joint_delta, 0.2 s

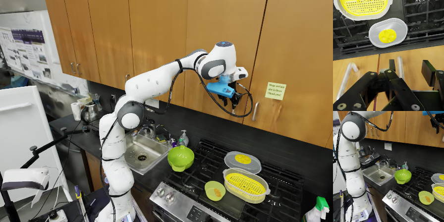R joints -4 1 -17 -76 11 96 -27, 590 -174 754, 38 5 -92, -11 99 1, 45. Camera -210 -722 1145, 52 74 -42, 82 -58 0

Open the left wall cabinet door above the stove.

R497541498550509488503499
